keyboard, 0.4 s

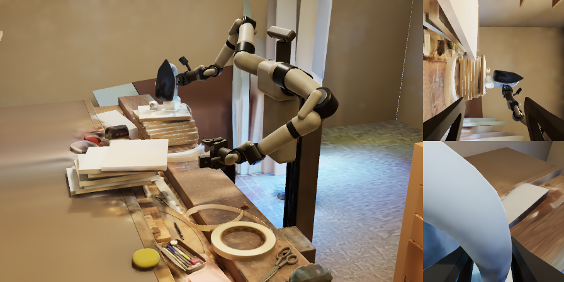R -202 554 2444, -92 31 25, 27 1 96, 34. L -26 641 1672, -71 0 71, 0 -100 -1, 59. Camera 913, 0 34 94, 100 0 0

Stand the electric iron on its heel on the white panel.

R> d1 f2 s1 k1 l1 x34
